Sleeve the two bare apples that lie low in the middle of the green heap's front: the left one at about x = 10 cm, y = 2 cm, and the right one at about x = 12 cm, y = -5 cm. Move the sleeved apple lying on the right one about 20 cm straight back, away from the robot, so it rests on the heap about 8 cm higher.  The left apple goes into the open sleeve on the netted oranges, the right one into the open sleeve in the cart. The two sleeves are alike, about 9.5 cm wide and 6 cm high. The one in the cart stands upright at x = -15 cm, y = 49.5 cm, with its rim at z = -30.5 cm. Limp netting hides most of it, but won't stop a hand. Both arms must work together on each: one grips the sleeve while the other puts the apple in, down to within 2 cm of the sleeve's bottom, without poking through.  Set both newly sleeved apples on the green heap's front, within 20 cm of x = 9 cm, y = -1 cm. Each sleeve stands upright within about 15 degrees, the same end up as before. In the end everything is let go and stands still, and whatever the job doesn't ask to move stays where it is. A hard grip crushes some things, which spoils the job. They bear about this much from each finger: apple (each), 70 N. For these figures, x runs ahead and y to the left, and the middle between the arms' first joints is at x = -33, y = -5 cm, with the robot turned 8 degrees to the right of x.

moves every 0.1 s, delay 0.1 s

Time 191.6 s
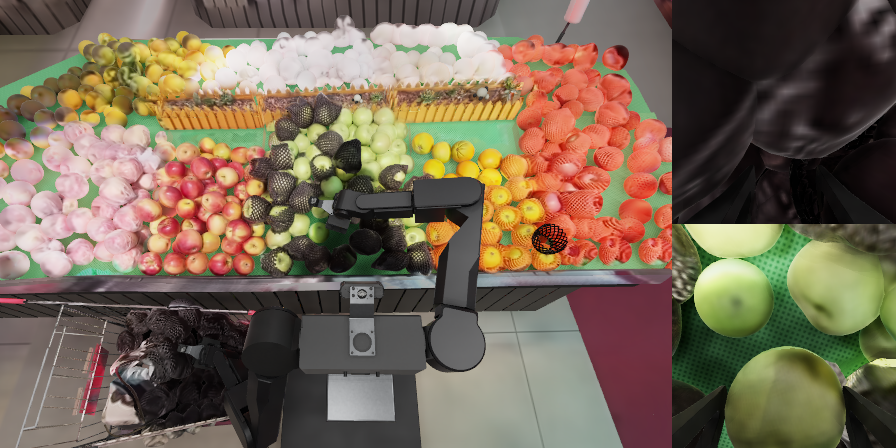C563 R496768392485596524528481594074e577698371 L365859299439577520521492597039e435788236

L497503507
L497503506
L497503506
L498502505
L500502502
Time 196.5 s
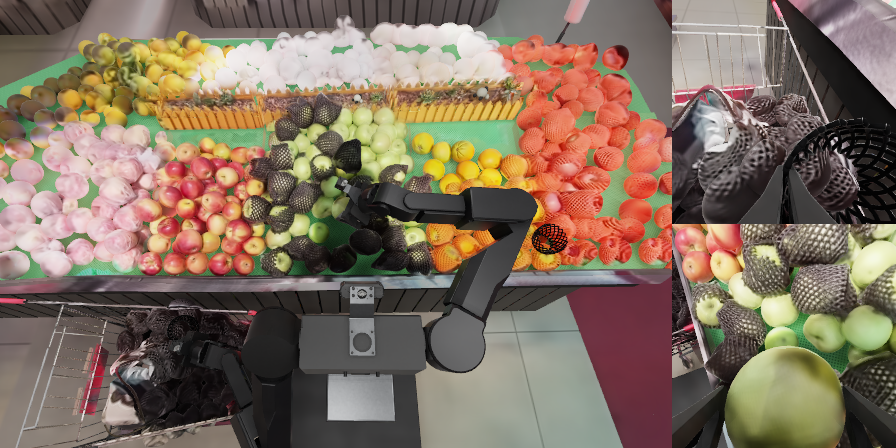C563 R500728378439574527538497593074e606695359 L365796298410535527525488596003e444779221

R503496498499501503500 L489428507504503515500
R502500500 L492432509504503514500
R502501501e502508500 L498437516504505512500
R502501501e502508500 L502441522504507510500
L507446530504510508500
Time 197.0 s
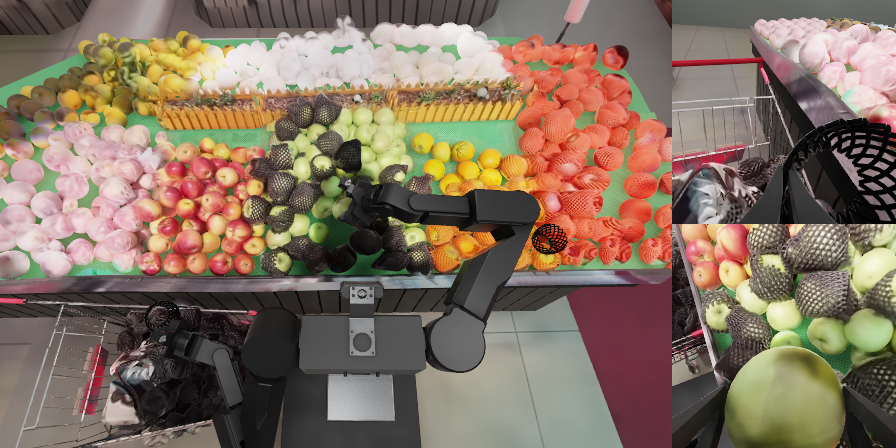C563 R501726377437573526538500592074e608696358 L361767303407515533532489594003e432775222

R501501502 L511449535505511506500
R501501502 L517454543505513504500e465503525
R501501501 L522458552507516502500e464508534
L525463556507517501500
L526465557506518500500
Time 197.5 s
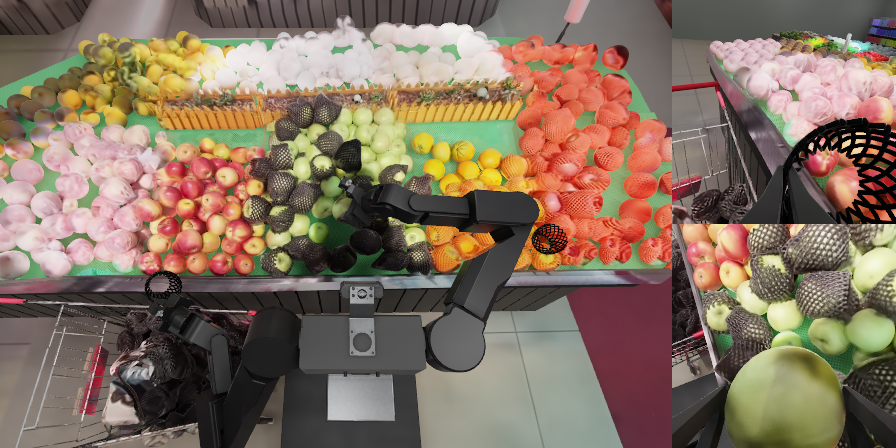C563 R501727377436572526538500592074e608697358 L366748322415510552550487585003e414774232

L527465557506518500500
L527465556506518500500
L528467556505518500500e467500557
L527468555505518499500e472499559
L526472552504517498500
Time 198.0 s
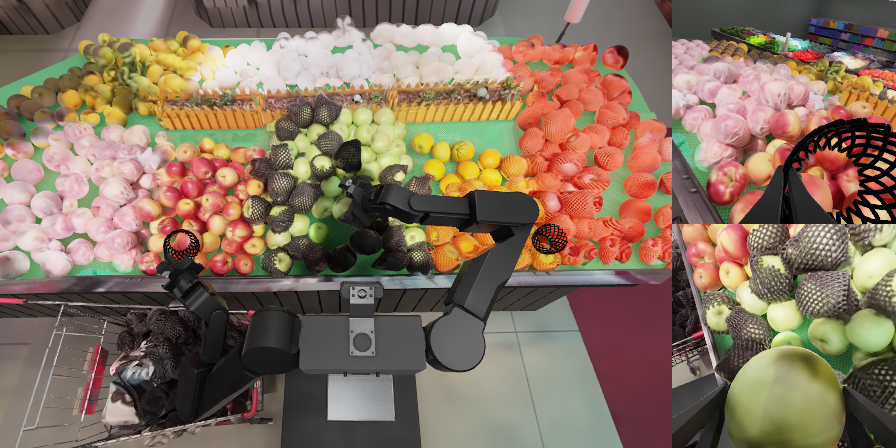C563 R501726377436572527538500592074e608697358 L378733350434506575573481566003e395773256

L526476550502517499500
L529482546499518500500
L532486542497518500500
L536491535495519500500e490491535
L539493531494519501500e494493532
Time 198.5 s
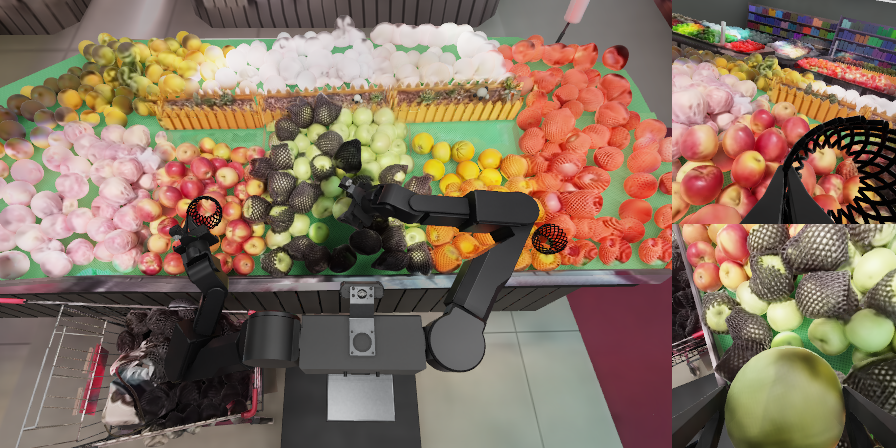C563 R501726377436572527538500592074e608697358 L394724372462508592590480539002e385768278

L542499524493519501500
L547503522491521503500
L550506516489522504500
L554509512488523504504
L556510509488523505500
